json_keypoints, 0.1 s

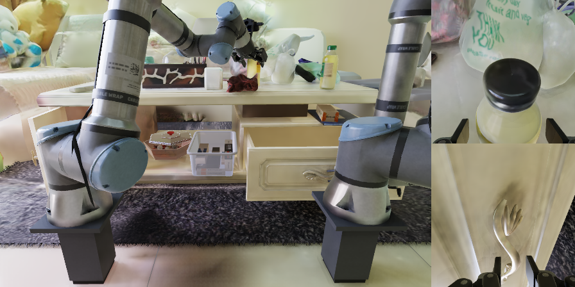R 193 -375 111, 71 57 -41, -50 0 -86, 30. L 604 -163 444, 70 -41 -59, -50 -86 0, 80. Camera -570 -3 493, 94 1 -33, 0 -100 -1
{"right": {"points": [108.2, -443.8, 160.6, 206.0, -375.6, 132.4, 181.0, -375.4, 89.6]}, "left": {"points": [519.8, -113.9, 514.7, 578.2, -206.3, 444.2, 628.9, -119.6, 444.1]}}

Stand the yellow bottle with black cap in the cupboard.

{"right": {"points": [108.1, -443.8, 160.9, 205.8, -375.6, 132.5, 180.9, -375.5, 89.9]}, "left": {"points": [519.8, -113.9, 514.7, 588.4, -188.8, 444.2, 618.6, -137.1, 444.1]}}
